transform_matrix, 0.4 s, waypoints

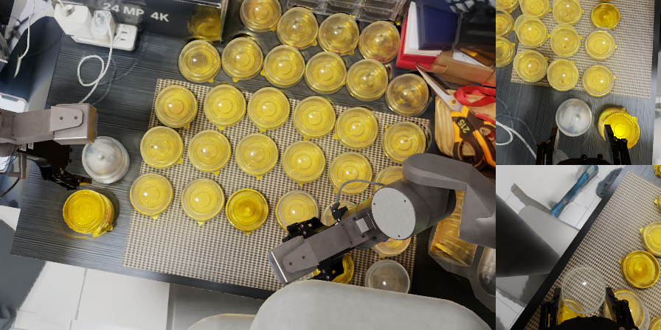R 173 -4 55, -24 45 -86, 88 47 0, 61. L 301 324 96, 3 -50 -87, -100 -7 1, 64. Camera 93 69 1116, 20 1 -98, 6 -100 0
right matrix: -0.402 0.883 -0.241 0.173 0.762 0.469 0.447 -0.004 0.507 -0.004 -0.862 0.055; gripper: 0.061
left matrix: 0.066 -0.997 0.028 0.301 -0.863 -0.071 -0.500 0.324 0.501 0.009 -0.866 0.096; gripper: 0.064

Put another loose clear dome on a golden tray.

right matrix: -0.548 0.773 -0.319 0.175 0.669 0.634 0.387 -0.062 0.501 -0.001 -0.865 0.049; gripper: 0.059
left matrix: 0.147 -0.985 0.087 0.349 -0.856 -0.171 -0.488 0.418 0.496 -0.002 -0.869 0.064; gripper: 0.065
